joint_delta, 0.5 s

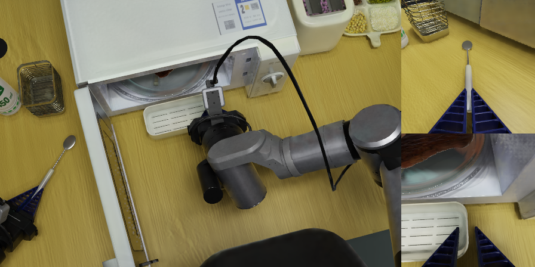R joints -71 -32 95 -92 -16 67 19, 467 -78 39, 70 -3 -71, -4 -100 0, 25. L joints -18 41 -10 -29 -43 -66 35, 394 346 10, 66 -64 -39, -70 -72 0, 8. Camera 144 34 1124, 25 -7 -97, -25 -97 0

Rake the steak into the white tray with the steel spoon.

R501403521294566577528506 L696539540135525687374492
